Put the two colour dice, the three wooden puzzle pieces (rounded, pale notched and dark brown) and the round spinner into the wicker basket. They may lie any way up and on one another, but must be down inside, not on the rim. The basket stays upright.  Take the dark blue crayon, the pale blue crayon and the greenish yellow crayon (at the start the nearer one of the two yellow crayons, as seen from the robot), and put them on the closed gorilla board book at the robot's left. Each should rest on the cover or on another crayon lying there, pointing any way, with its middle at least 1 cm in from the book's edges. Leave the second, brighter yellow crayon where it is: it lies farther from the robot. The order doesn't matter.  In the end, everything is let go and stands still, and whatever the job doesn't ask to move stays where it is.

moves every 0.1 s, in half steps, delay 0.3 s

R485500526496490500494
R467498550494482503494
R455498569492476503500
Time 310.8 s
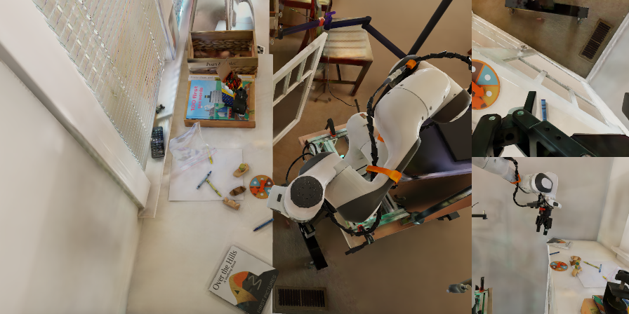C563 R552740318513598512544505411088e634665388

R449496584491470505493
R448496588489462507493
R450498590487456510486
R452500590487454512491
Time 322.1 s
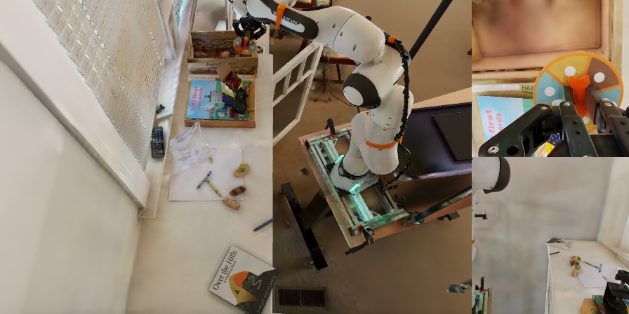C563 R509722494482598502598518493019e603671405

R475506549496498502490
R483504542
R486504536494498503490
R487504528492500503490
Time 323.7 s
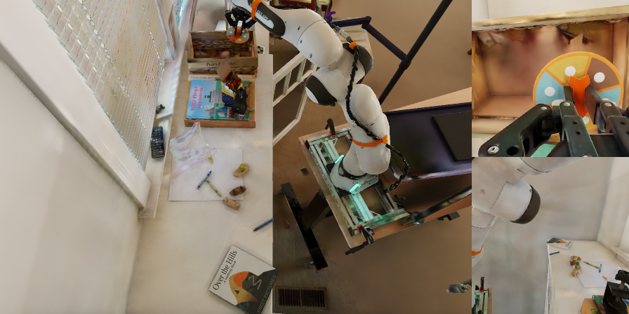C563 R502727514485599504599515496019e583685418

hold
hold
hold
R496500496
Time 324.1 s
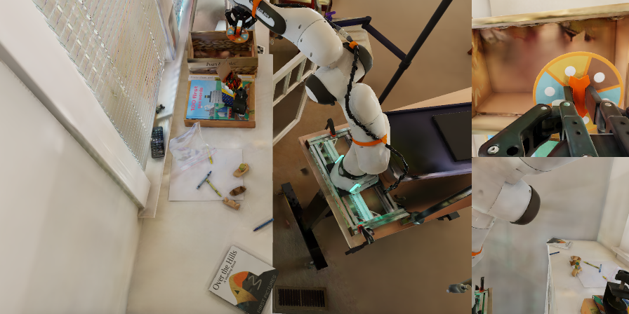C563 R502727514484599502599516496019e583686419

R498500496
hold
hold
hold
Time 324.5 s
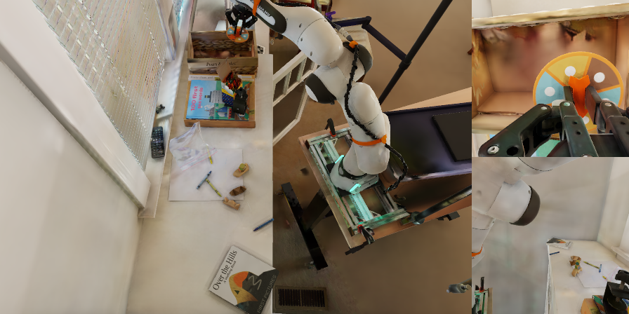C563 R502727514483599500598517495019e583686420

R500528500
R496556502
R494582505
R489600507
R487606506
R486606502
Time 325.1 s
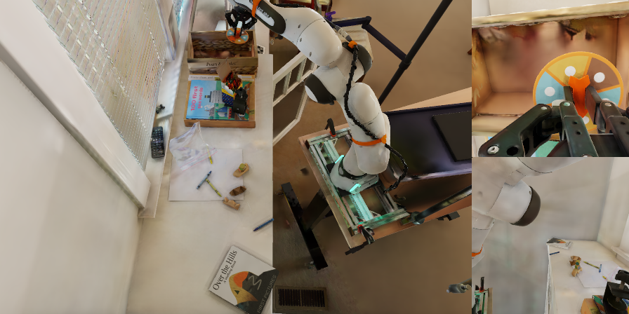C563 R502730514483599499598516495019e583686420

R488598499
R488586497
R490574497504496504490
R492560497504496504490
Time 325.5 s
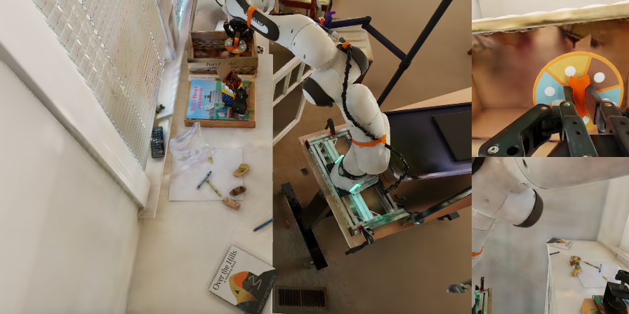C563 R499745515484599499599515493019e580688419

R492550497502496504490
R492540497502498504490e510490497
R494534499503498506490e510490499
R496524500502498504490
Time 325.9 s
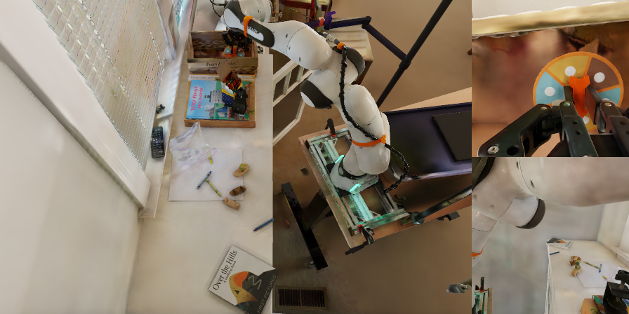C563 R498756515485599500599515493019e579689418

R502520502
R502518502
R502520502504498504490
R500524502504498502490
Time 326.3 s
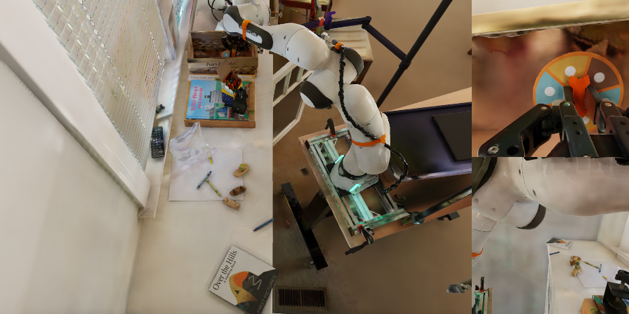C563 R496760515484599499599516493019e578689418

R502522502
R502516502
R502510502504496502490e514488500
R502508504504496504490e514488500
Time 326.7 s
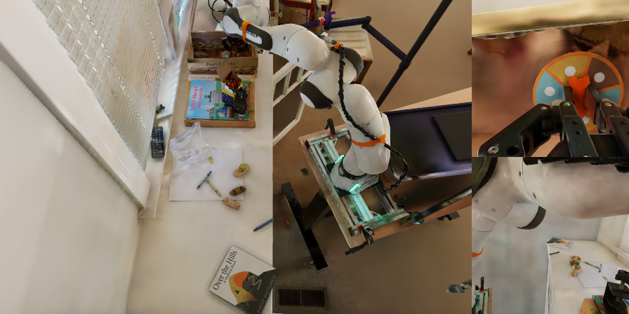C563 R496762515484599499599516493019e578690418

R504506504504496502490
R506500499
R508496495
R505494493
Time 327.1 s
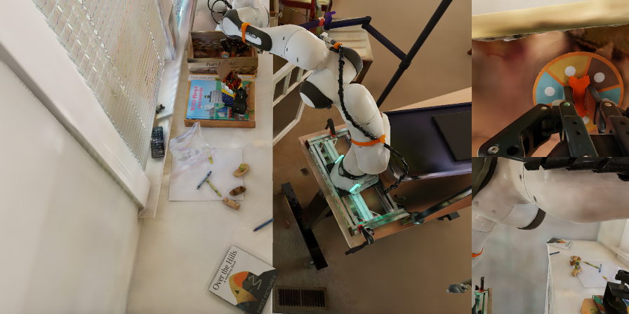C563 R496764515484599499598516493019e578690419

R503494494
R504498496
hold
hold
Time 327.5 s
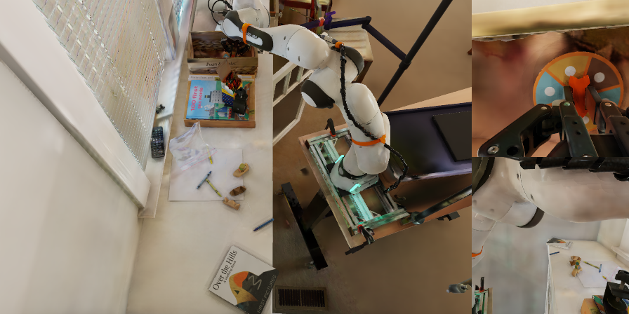C563 R496764515484599501599516495019e579689419

R498504502
R498502502
R498502502
R498502504
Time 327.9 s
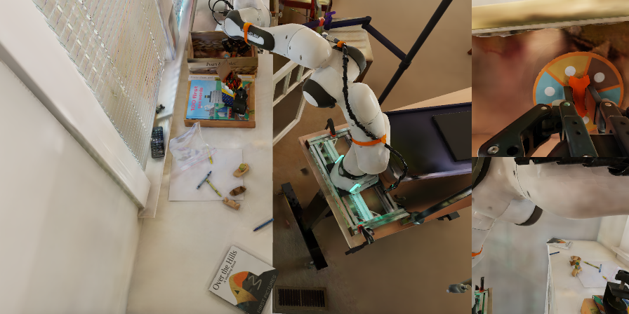C563 R497764515483599500598517495019e580688418

R498502504
hold
hold
R498502502502502500514
R498502502502502500512
R498502502502502500512
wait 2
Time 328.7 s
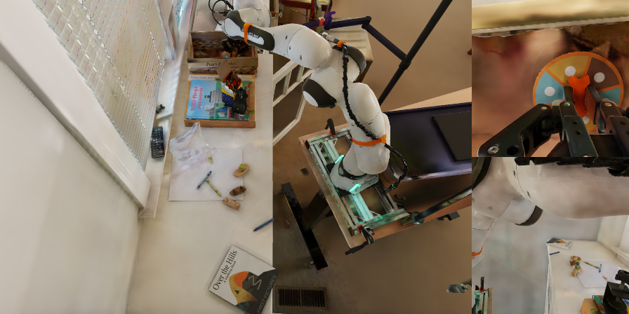C563 R497764515483599500598517495023e580688418

hold
hold
hold
hold
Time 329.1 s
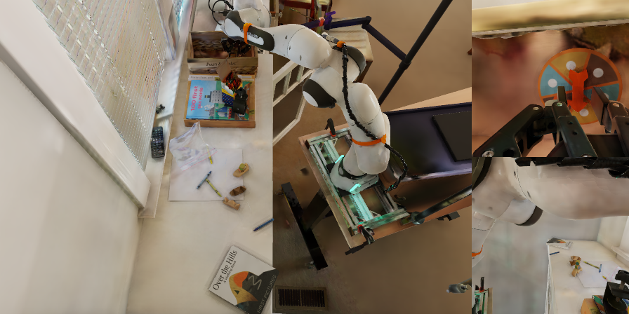C563 R496764515483599501598517495031e580688418

hold
hold
R506472499
R510444499
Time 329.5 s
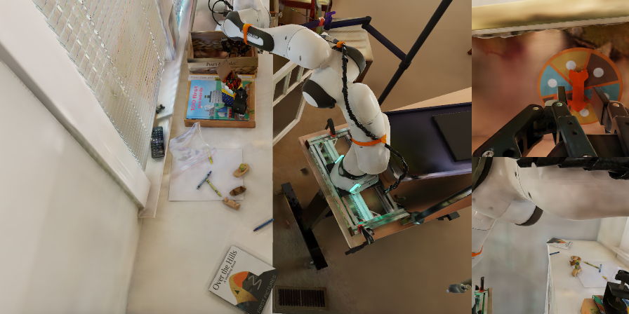C563 R496764515483599501598517495031e580688418

R512406479
R515372454
R516352424494498501500
R516342406492498501500
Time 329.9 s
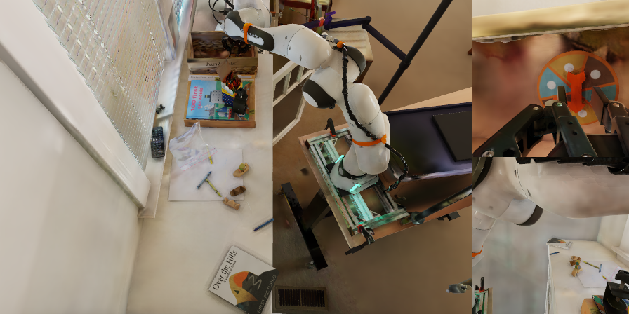C563 R497762516483599503598517494031e580687417

R518346391490508501500
R519354387490518499500
R523366383488530497500
R523374379488538497500
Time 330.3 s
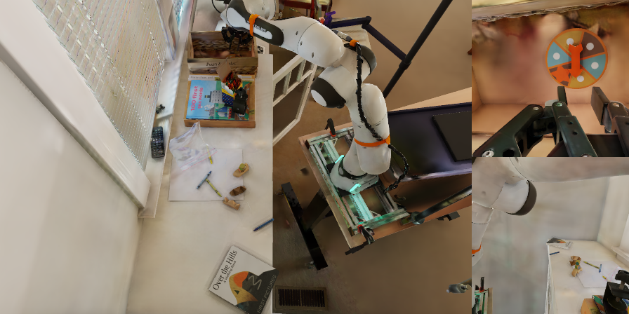C563 R498745510483599504598517494031e585682414

R522388377488544497500
R522398377487546495500
R523418383487544495500
R524434391487542495500
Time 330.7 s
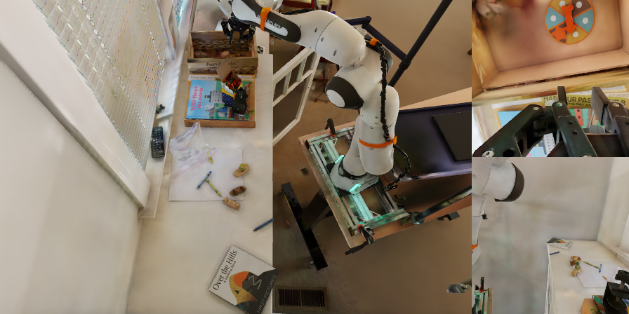C563 R499723493484599503596517478031e595675407

R525448397488540497500
R525458399488540497500
R524470395488540497505
R524476389488542497505
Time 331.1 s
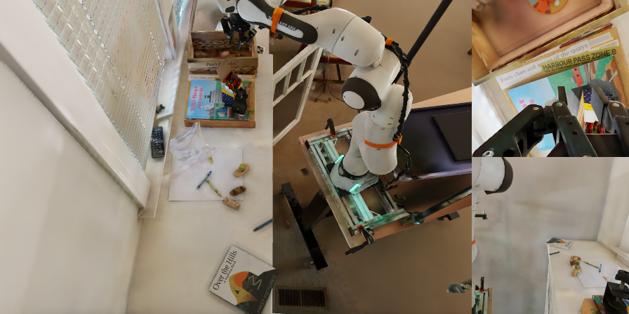C563 R500710477486599503588514455031e602671404

R523484385488542497505
R523488383488542497500
R523496385487544495500
R521502387489544495500
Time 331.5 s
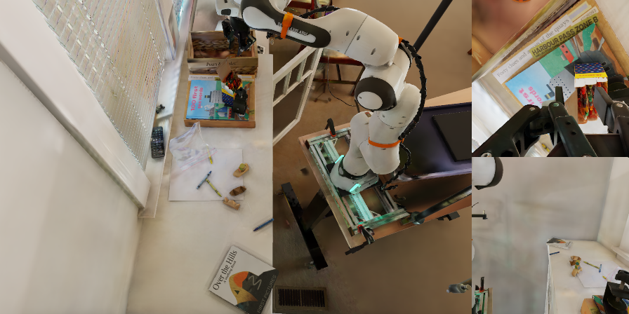C563 R500706464487599503576512436037e609668402

R518510391489546495500
R516516394491546495500
R513522398491546495500
R507526403494546497500
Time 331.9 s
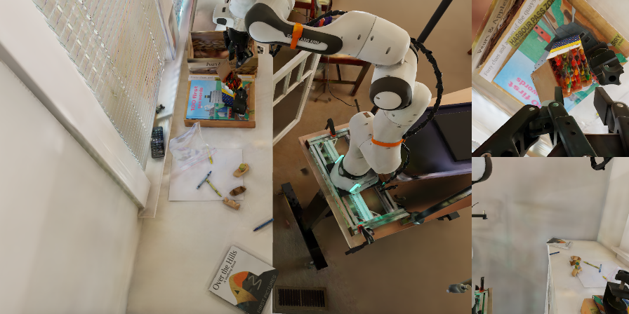C563 R500706448488599502558508419037e615667401

R502530407494548497505
R496534410496548498505
R494538412496548498500
R492540414496548498500
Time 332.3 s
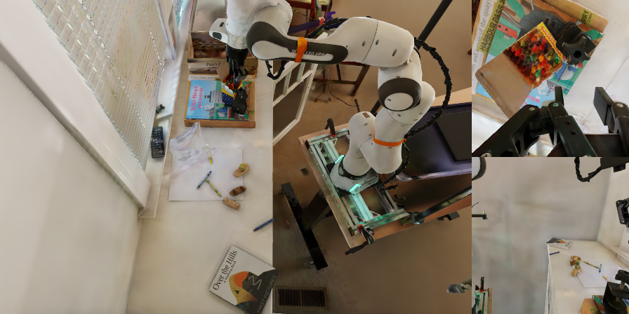C563 R499710433492600501537504407038e618666400

R492540414496548498500
R491538417496548498500
R489538417498546498500
R487540417498546498500
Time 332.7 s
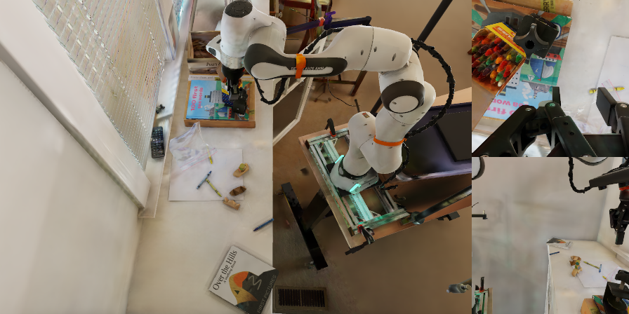C563 R497716421494600500515501401042e618666399

R485542417498546498500
R483544419498546498500
R481544420498544496505
R481544418498544496505
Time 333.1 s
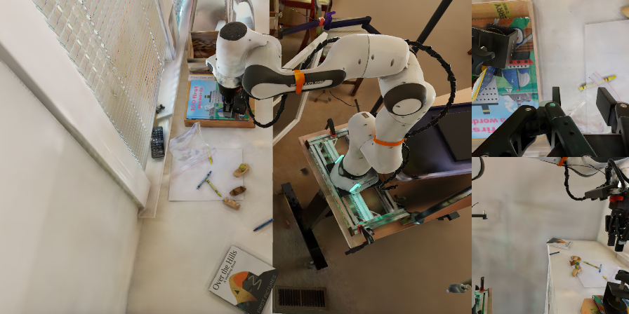C563 R495723406495600500487499401042e618666397

R482538426498538496500
R481538422498536498500
R481540420496536498500
R480542416496538496500
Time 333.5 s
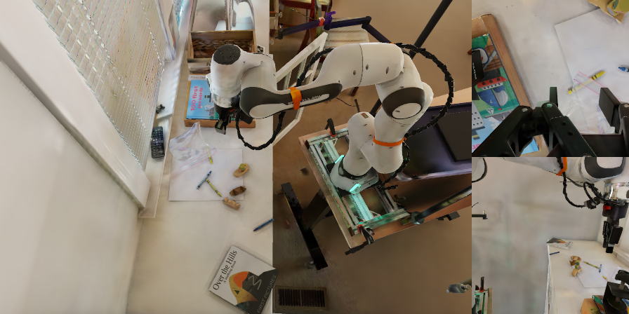C563 R492729396496600501467500405047e615666394

R480544414494536497500
R478544412494536497500
R476544412494534497500
R476544410496532496500
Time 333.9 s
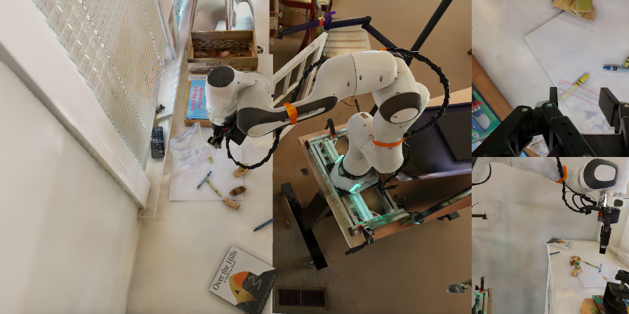C563 R489736383497600502448500415047e611667391

R476542412496530496500
R475538418496526496500
R478526434496520496500
R480522446496514496500
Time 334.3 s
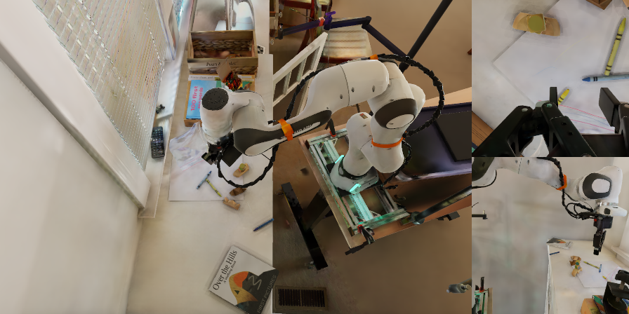C563 R487743372498600502436500424047e607668388

R481516454496510498500
R483514458494508499500
R486512461494506499500
R488510465496504496500
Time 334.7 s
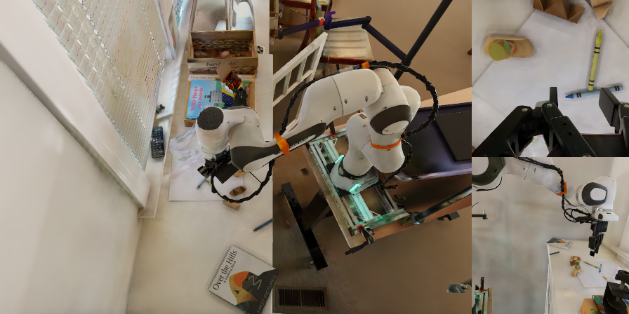C563 R485750362499600502427501432047e603670384

R488508469496504496500
R489506471496504496500
R489506471496504496500
R489506471494502499500
